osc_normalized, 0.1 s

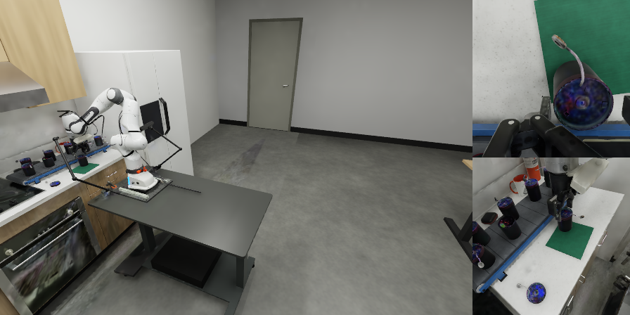R 515 43 271, 1 1 -100, -1 100 1, 74. Camera -1264 1089 1081, 33 -83 -45, -93 -37 0

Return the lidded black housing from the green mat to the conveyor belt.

[0.008, 0.001, -0.037, -0.001, -0.117, -0.002, -0.86]
